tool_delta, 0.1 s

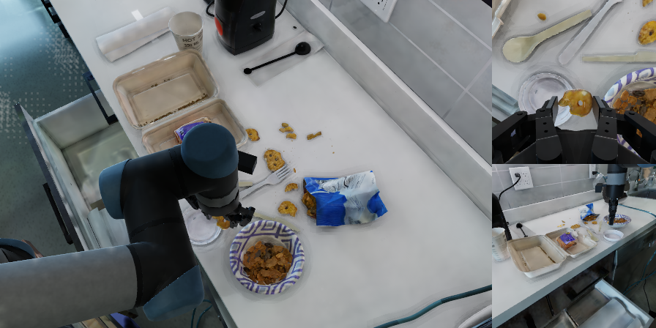R -50 742 261, 0 100 1, 94 0 -35, 43. Camera 815, 0 89 46, 100 0 0

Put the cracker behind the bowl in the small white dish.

R484452522500500500499
